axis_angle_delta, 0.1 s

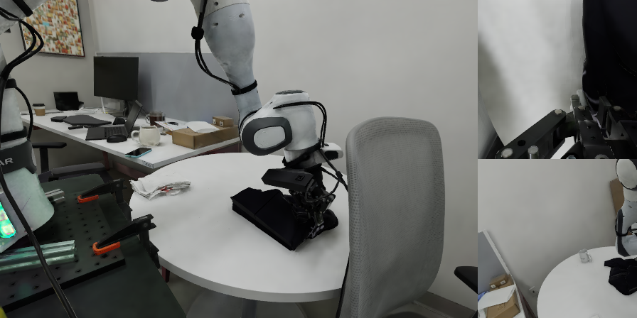R 606 -236 50, 22 -22 -95, 2 97 -23, 11. Camera 85 -523 399, 61 72 -33, 78 -63 6

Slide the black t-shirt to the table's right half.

position: -0.8 -1.1 0.3; rotation: -0.88 0.02 -0.48 2.0; gripper: 0.5
